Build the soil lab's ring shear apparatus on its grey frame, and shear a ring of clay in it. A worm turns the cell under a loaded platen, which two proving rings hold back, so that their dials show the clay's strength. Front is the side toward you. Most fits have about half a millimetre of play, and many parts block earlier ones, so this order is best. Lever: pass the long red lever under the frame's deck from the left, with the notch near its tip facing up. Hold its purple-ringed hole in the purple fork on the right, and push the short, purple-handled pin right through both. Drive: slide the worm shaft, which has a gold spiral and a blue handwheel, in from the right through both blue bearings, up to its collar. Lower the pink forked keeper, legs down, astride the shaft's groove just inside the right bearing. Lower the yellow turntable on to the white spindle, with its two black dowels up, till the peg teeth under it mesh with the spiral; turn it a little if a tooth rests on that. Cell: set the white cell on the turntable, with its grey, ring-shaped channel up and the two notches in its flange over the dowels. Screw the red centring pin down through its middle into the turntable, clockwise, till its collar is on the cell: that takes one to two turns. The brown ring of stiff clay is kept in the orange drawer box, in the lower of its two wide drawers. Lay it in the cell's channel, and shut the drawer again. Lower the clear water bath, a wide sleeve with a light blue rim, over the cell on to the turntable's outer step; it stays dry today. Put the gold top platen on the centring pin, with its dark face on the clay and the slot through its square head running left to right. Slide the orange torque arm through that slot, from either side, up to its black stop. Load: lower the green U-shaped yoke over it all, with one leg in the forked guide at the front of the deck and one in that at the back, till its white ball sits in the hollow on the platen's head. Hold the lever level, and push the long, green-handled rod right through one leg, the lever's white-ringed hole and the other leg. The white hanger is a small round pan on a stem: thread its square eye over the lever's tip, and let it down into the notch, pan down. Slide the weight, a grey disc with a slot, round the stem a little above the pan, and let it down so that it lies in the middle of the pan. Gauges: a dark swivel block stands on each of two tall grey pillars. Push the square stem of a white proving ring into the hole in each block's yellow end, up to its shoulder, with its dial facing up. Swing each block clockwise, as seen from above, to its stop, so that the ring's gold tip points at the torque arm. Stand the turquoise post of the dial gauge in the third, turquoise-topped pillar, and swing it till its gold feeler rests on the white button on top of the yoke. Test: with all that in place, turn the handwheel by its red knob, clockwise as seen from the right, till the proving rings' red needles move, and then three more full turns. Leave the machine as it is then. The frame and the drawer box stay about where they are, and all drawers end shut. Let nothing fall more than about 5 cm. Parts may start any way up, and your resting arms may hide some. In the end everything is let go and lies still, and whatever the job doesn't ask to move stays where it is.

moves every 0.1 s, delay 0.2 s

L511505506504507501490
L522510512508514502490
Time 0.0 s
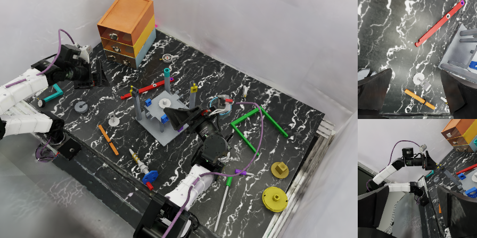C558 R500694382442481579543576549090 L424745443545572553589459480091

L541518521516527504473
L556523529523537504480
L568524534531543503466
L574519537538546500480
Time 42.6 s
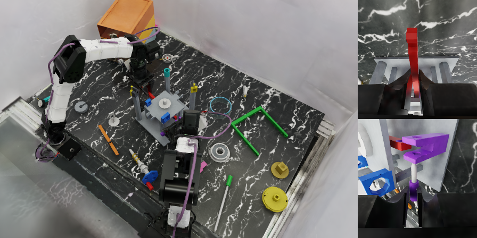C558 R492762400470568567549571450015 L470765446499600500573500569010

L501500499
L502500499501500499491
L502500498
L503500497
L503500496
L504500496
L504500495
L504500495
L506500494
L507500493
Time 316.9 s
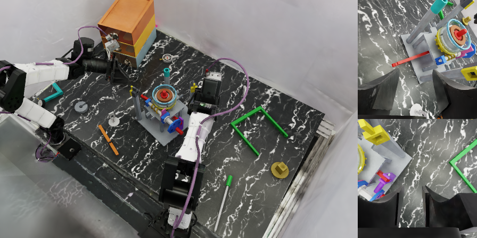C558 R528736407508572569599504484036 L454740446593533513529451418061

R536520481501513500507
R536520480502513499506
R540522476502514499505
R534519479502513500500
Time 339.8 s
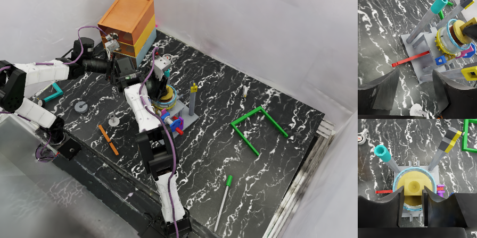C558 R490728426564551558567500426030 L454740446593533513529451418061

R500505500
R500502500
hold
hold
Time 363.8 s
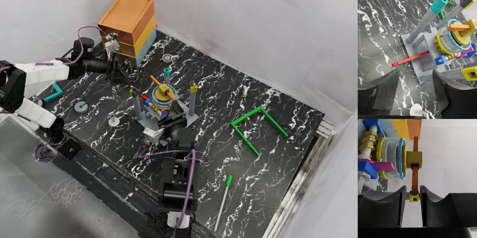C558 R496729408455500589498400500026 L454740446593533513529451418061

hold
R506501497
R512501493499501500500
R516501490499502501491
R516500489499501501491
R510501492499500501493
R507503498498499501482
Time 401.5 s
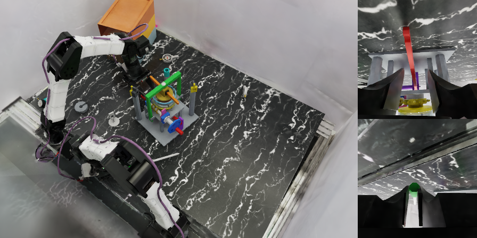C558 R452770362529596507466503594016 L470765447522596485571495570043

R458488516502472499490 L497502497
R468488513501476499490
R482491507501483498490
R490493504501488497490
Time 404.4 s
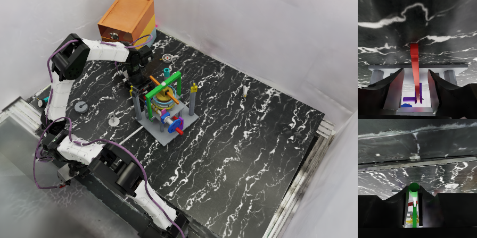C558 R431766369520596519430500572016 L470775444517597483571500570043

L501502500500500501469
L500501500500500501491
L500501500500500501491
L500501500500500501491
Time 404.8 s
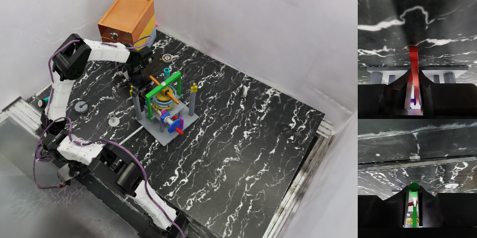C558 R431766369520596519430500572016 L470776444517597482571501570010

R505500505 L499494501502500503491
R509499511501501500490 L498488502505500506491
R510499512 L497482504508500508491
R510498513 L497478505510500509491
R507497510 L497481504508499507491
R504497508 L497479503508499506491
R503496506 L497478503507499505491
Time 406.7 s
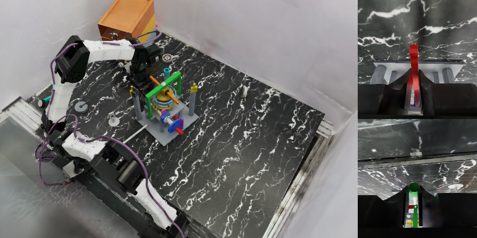C558 R435768372522596518431502572016 L469769445498600497571504570010

R500494503 L500482502503499498491
R500497502 L500484501502500498491
L501487502
L502491501500500497491
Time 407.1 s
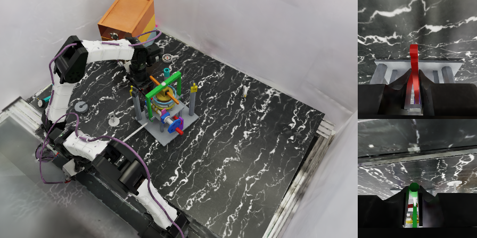C558 R435766373520596520431500572016 L469767445497600500571502571010

L502496501
L503499500
L503501500
L502502500
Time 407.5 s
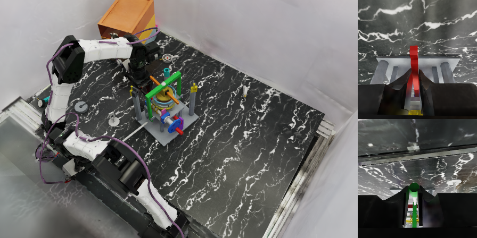C558 R435765374520596520431499572016 L469764445497600501571501571010

L502502500
L502502499
L501502499
L501502499
L501502499
L501502499
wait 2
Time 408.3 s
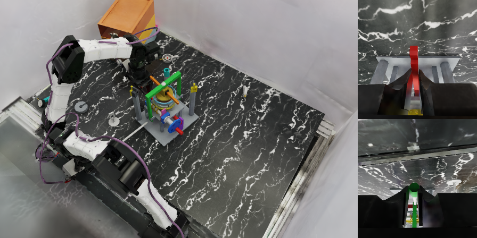C558 R435765374520596520431499572016 L469764445498600501571501571010

hold
hold
hold
hold
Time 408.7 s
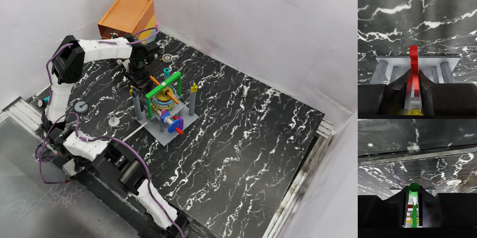C558 R435765374520596520431499572016 L469764445498600501571500571010

R502501501
R504501502
R505501503
R505500503
R503499503
R502499502
R501498501
hold
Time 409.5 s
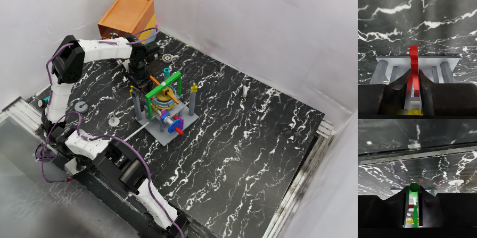C558 R436766375521596520432500573016 L469764445498600501571500571010

R500498501
R500498501
R500497501
R500497501
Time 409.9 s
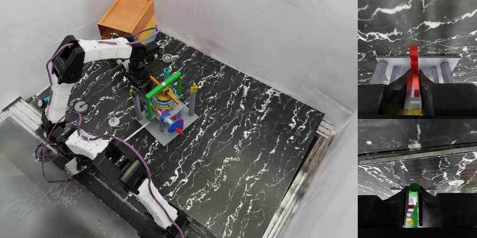C558 R436766375521596520431500573016 L469764445498600501571500571010

R499497500
R499497500
R499497500
R499497500
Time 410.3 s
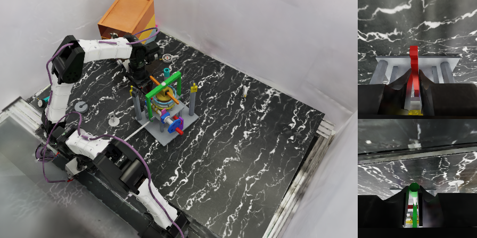C558 R437766375521596520431500572016 L469764445498600501571501571010

R499498500
R500498500
hold
hold
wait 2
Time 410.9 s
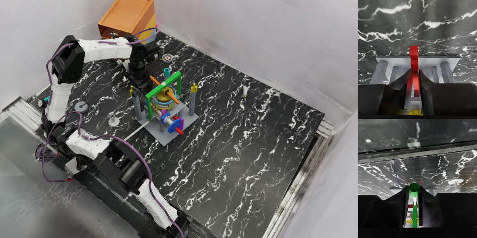C558 R436766375520596520431500572016 L469764445498600501571501571010

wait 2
R501501501
R502501502500501499490
R502501502
R503500503
R503500504
R505500505
R506501507
R507500507
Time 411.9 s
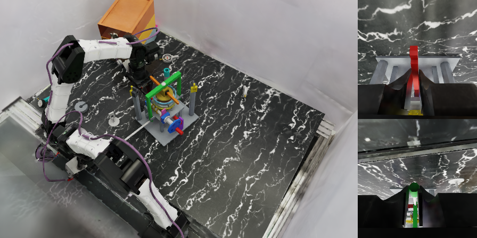C558 R437765375521596520431500573016 L469764445498600501571501571010

R505501505
R503501503
hold
hold
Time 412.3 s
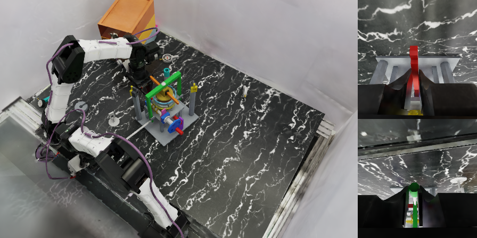C558 R439766377521596520432500573016 L469764445498600501571501571010

hold
R505499506
R510499511501499500490
R515499515
R517499517
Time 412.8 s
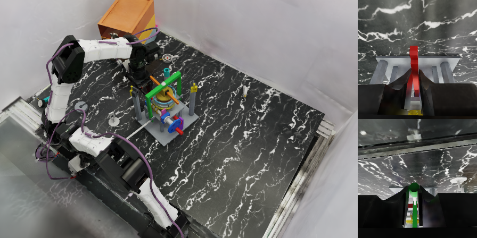C558 R439766378522596520431500573016 L469764445498600501571501571010

R516499517
R516500516
R516500515
R515500514
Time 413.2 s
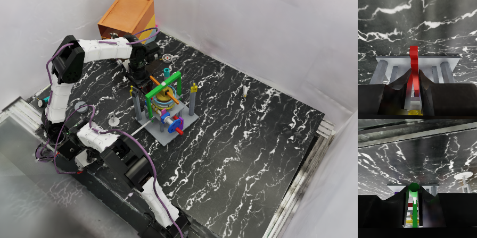C558 R445766383521596520432500573016 L469764445498600501571501571010

R510500510
R506500506
R503500504
R502500503
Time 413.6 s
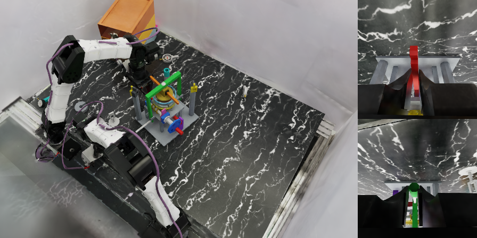C558 R449766387521596521431500573016 L469764445498600501571501571010

R503500503
R503500504
R503500503
R502500503
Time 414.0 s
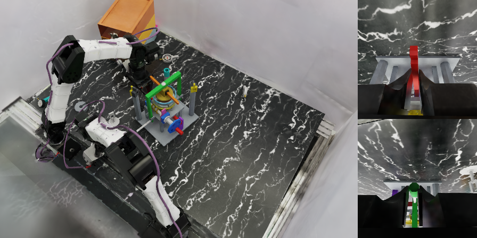C558 R450766388522595521431500572016 L469764445498600501571501571010

R502500503
R502500504
R503500504
R504500505
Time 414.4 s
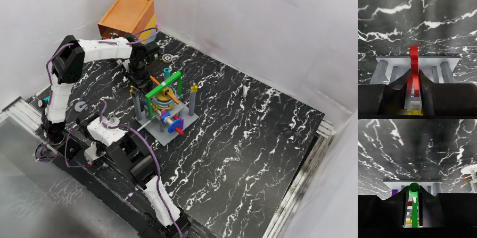C558 R451766388522595521431500572016 L469764445498600501571501571010

R505500506
R505500506
R504500505
R503500504
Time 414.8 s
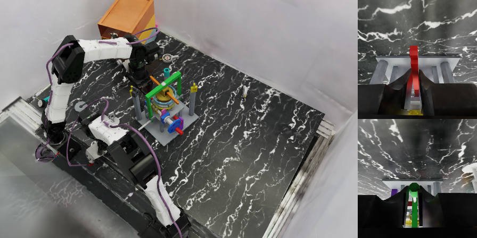C558 R452766390522595520431500572016 L469764445499600501571501571010

R503500503
R502500503
R502500502
R501500502
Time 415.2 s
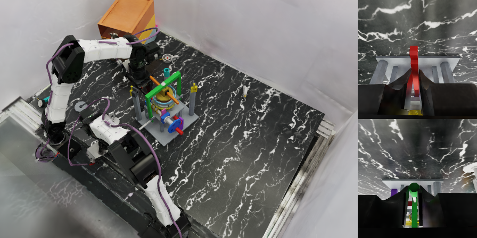C558 R453765390521596520431500572016 L469764445499600501571501571010

R501500502
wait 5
R505500505501500499490
R510499510
R515499515
R518499518
R518500518
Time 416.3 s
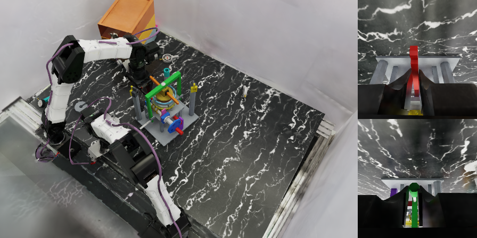C558 R455765392521595520431500572016 L469764445499600501571501571010

R516500516501500499490
R515500516
R514500515
R511501511
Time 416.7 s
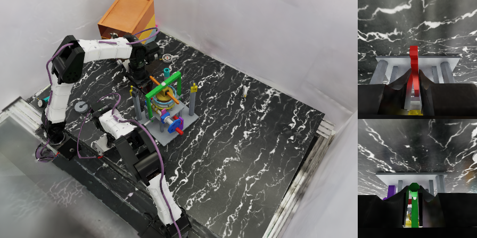C558 R460765397522595522431499573016 L469764445499600501571501571010

R507501509
R504501506
R503501505
R503501505
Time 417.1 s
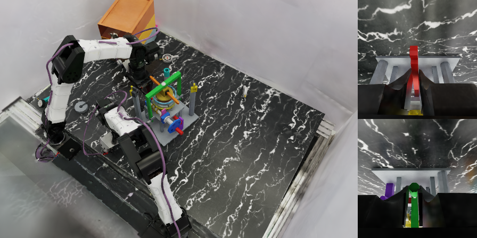C558 R464765401521595522431499572016 L469764445499600501571501571010

R503501505
R503501505
R502501505
R502501506
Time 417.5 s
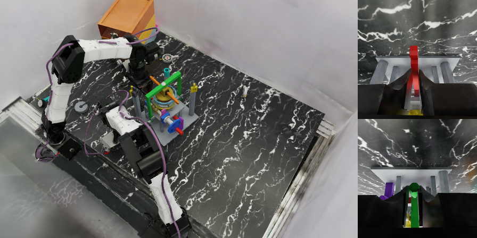C558 R465765401522595522431499572016 L469764445499600501571501571010

R502501506
R502501506
R504500507
R505500509
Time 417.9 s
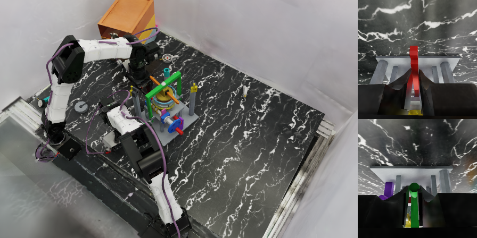C558 R466765402522595522430499572016 L469764445499600501571501571010

R505500509
R503501507
R502501505
R501501504
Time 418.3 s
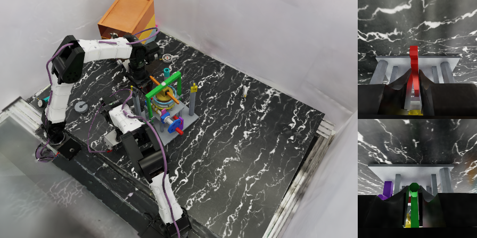C558 R467765403521595522430499572016 L469764445499600501571501571010

R501501504
R500501504
R500501504
R501501504
R501502503
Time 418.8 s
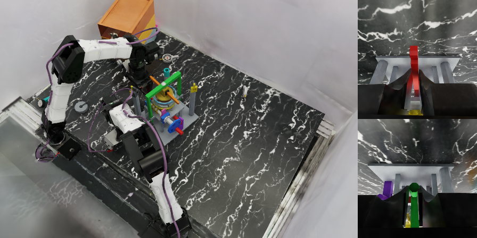C558 R467765403521595521430499572016 L469764445499600501571501571010

R501502503
R501502502
R501501502
R501501501
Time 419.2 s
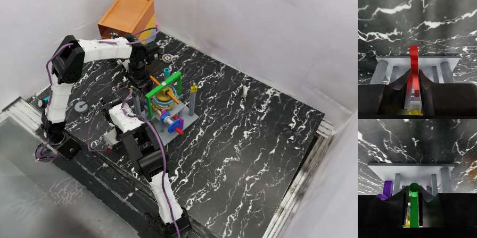C558 R467765404522595521431500572016 L469764445499600501571501571010

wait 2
R502501503
R504501505
R506501506501500499490
R508500508
R508500508
R508500507
R507500507
R507500507
R507500507
R507500507
R507500507
R507500507
R507500507
R507500507
R507500507
R507500507
R507500506
R507500506
R507500506 L500499500
R507500507 L500498500
R507500507 L500498500501500501491
R506500506 L500497501
R507500506 L501496501
R507500506 L500495502502500501491
R506500506 L500496502
R502500502 L500496502
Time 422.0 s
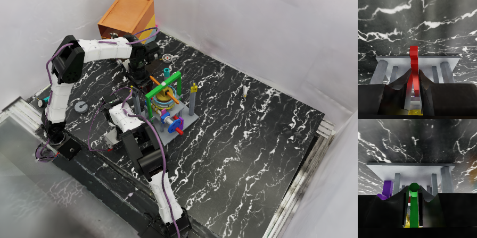C558 R468765405523595522431500572016 L469764445499600501571500571010

L500496502
L500496502
L500496502
L500497502
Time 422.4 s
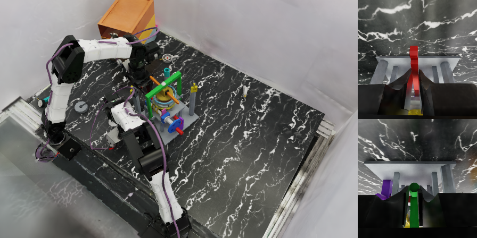C558 R469765406522595522431499573016 L469764445498600501571500571010

L500497502
L500498501
hold
hold
